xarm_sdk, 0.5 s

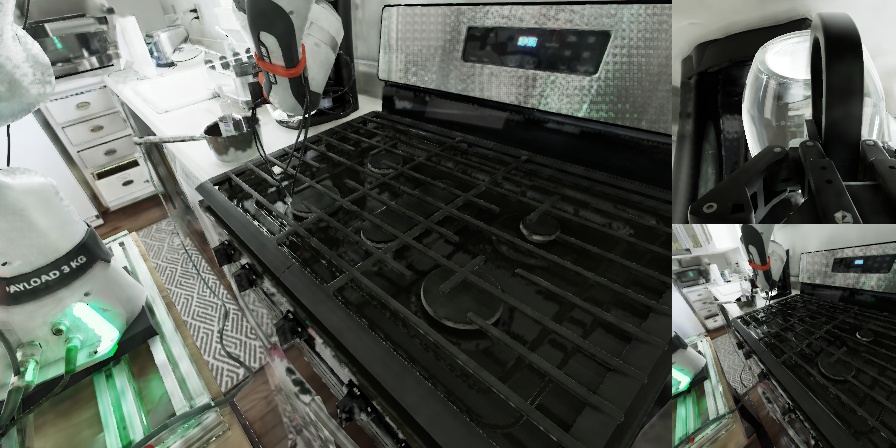R 551 282 156, 45 68 -58, -83 56 1, 21. Camera 114 -512 377, 44 67 -60, 78 -62 -13
arm.set_servo_cartesian([550.7, 282.3, 156.4, 178.6, 54.5, -124.9])
arm.set_gripper_position(204)

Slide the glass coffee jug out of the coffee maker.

arm.set_servo_cartesian([595.4, 302.1, 156.0, 179.9, 56.4, -124.6])
arm.set_gripper_position(0)
